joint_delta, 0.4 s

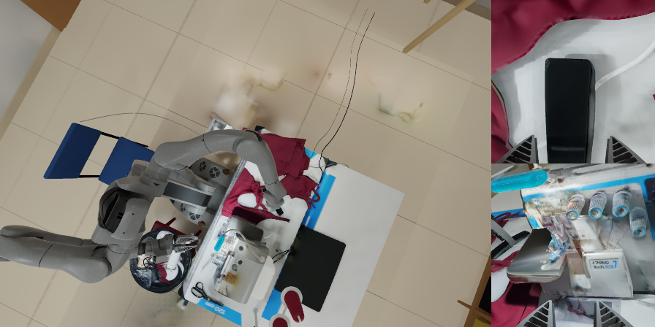R joints -161 -3 16 -166 21 1 20, 206 -168 184, 80 32 -50, 23 -94 -24, 33. L joints -59 42 139 -96 61 -34 -14, 560 192 30, 27 -15 -95, 48 88 0, 59. Camera 310 282 1206, -3 6 -100, 91 42 0

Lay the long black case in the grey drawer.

R500500500500500500500501 L513496501508506507504501
